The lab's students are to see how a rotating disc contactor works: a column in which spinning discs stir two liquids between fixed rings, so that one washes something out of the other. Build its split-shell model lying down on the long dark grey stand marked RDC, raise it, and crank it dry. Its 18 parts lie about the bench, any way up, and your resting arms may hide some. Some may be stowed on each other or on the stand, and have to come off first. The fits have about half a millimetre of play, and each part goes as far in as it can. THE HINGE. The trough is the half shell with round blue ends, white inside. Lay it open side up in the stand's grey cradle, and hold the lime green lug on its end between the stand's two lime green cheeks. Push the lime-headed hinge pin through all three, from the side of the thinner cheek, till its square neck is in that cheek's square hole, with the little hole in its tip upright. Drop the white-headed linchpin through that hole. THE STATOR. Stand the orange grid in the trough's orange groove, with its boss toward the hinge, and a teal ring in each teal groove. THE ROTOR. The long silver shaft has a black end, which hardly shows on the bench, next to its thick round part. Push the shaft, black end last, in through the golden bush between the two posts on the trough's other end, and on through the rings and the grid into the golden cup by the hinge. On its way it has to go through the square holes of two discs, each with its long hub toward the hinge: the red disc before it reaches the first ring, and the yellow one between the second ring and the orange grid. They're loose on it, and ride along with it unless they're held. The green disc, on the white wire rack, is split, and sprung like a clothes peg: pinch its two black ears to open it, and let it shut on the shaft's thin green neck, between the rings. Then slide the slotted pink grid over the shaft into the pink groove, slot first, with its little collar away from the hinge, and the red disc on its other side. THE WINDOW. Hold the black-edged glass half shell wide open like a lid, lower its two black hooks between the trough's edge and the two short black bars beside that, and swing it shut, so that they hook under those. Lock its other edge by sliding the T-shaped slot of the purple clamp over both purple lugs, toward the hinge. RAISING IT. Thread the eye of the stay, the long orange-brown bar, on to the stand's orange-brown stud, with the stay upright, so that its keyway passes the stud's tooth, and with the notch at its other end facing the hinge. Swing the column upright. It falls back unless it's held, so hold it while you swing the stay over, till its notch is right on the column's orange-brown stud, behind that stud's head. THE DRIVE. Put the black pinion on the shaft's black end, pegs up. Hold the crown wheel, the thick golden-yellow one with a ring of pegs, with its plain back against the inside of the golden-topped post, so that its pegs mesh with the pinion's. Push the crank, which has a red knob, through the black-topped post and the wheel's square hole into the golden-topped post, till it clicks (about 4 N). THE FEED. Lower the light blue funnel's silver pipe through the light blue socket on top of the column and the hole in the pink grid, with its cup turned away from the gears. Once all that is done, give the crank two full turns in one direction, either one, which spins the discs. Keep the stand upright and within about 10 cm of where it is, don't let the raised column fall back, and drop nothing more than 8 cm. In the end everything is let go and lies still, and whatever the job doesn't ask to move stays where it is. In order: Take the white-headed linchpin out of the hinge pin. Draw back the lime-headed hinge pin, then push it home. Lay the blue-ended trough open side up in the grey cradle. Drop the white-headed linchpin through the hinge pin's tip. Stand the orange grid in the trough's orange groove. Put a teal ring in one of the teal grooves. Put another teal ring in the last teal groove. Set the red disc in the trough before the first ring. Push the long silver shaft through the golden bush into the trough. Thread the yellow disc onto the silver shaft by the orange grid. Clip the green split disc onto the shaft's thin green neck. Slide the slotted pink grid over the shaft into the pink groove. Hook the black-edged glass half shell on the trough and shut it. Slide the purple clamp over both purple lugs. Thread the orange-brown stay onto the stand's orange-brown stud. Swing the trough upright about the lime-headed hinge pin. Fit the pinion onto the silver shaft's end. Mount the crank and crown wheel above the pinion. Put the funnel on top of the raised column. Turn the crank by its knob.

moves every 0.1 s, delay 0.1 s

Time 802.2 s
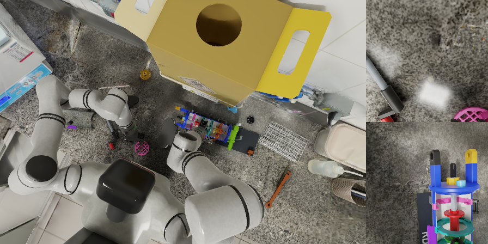C583 R520706267524595522532471590026e518582227 L449727253499594467600501498030e401662290

L501508496
L501506496
L501505497
L500505497
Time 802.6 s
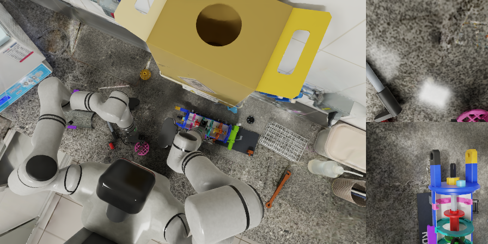C583 R520706267524595522532471590026e518582227 L449730252499594466600501498030e401664289

L500506497
L501506497
L501504497
L501502498
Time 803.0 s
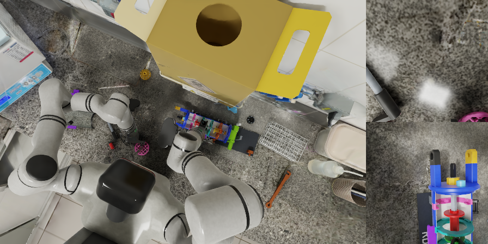C583 R520706267524595522532471590026e518582227 L449732251499594466600501497030e401665288

hold
hold
hold
L500500499500500500470
L500500499500500500470
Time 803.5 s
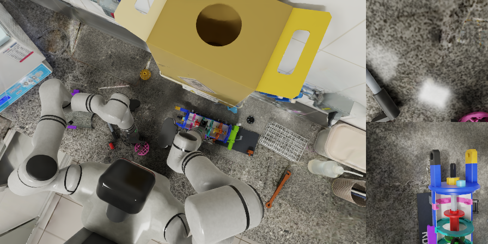C583 R520706267524595522532471590026e518582227 L449732251499594466600500498024e401666288

L500500499500500500482
hold
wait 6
L500500500500500500531
L500500500500500500531
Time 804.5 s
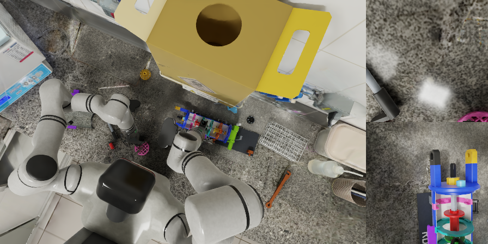C583 R520706267524595522532471590026e518582227 L449732251499594466600500498004e401666288

L500500500500500500523
L500500500500500500505
hold
hold
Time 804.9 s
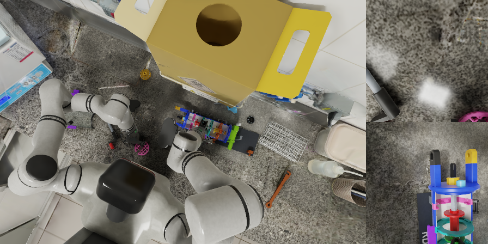C583 R520706267524595522532471590026e518582227 L449732251499594466600500498030e401665288

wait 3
L500492503
L500483506
L500479509
L499479510
L499479510
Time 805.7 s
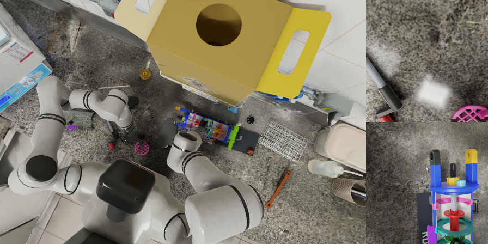C583 R520706267524595522532471590026e518582227 L450726253499594466600500498030e401662290

L499479510
L499488506
L499496503
hold
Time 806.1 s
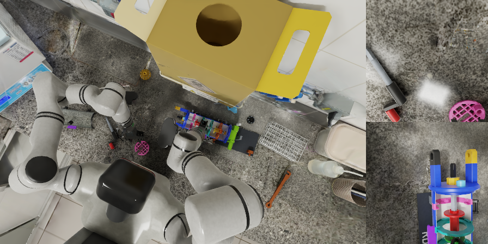C583 R520706267524595522532471590026e518582227 L450719255499594466600500497030e402658292

hold
L500510497
L500518494
L500519492
L501510495
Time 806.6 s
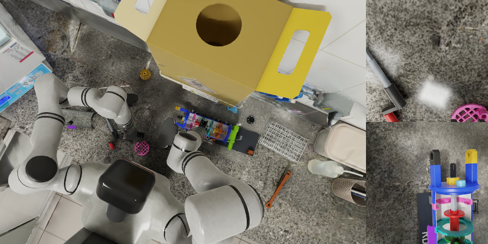C583 R520706267524595522532471590026e518582227 L449724254498594467600501498030e402660291

L501508496
L501510496
L500510496
L501507496
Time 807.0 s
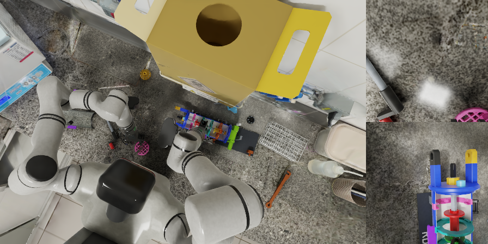C583 R520706267524595522532471590026e518582227 L449728252498594467600501498030e401663290

L501505497
L501505497
L500505498
L501505498
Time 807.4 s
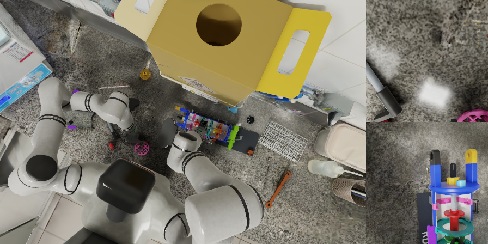C583 R520706267524595522532471590026e518582227 L449730251499594466600501498030e401665289

L501505498
L501504498
L500502499
hold
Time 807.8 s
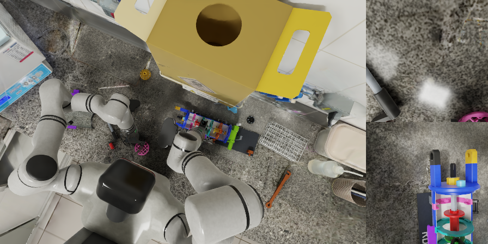C583 R520706267524595522532471590026e518582227 L449732251499594466600501498030e401666288

hold
hold
L501500500500500500470
L500500500500500500469
L500500500500500500482
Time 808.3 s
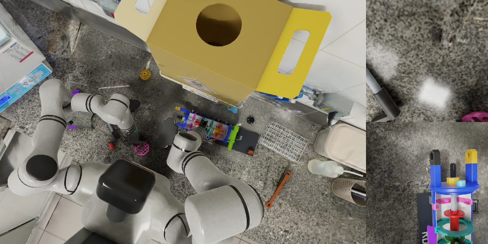C583 R520706267524595522532471590026e518582227 L449732251499594466600501498009e401666288

hold
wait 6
L500500500500500500531
L500500500500500500531
L500500500500500500523
